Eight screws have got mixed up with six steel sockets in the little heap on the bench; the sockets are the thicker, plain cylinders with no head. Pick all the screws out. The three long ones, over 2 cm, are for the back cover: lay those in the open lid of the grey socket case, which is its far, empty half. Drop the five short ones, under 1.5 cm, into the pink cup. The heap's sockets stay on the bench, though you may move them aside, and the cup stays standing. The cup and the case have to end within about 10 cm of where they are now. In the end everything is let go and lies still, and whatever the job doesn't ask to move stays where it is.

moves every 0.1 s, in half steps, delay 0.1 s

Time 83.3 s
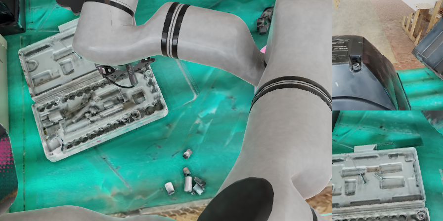C566 R458694354487594531595502533021e518615310 L382623378504557582600500494062e378624291

R441516596515482505500
R452526576513484505500
R459532555511486504500
R477538524506494502500
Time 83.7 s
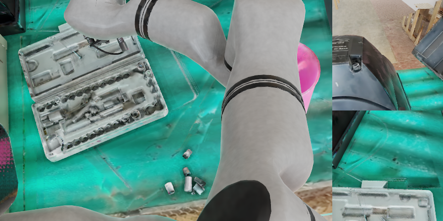C566 R448699373481590539590500544021e509615311 L382623378504557582600500494062e378624291

R486536504
R492530497
R496522499
R498514499
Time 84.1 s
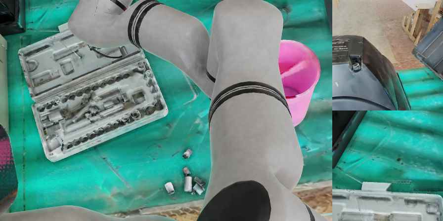C566 R446705375479589540589500545021e504618310 L382623378504557582600500494062e378624291

R498510499
R498506499
hold
hold
